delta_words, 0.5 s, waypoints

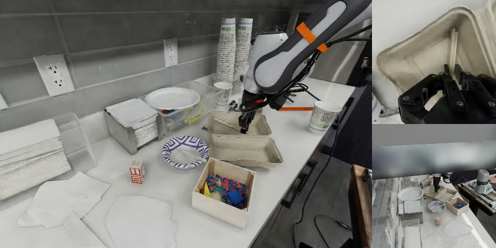R 235 410 593, -3 100 3, -62 1 -79, 17. Camera 432, 0 54 84, 100 0 0

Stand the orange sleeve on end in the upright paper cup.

R right 1 up 6 near 1 tipleft 1 open 9
